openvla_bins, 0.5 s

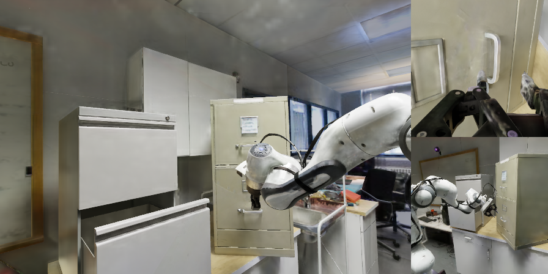R 217 299 896, 9 72 69, -6 69 -72, 48. Camera 552, -3 -100 3

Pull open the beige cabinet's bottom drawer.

129 129 128 128 128 128 140
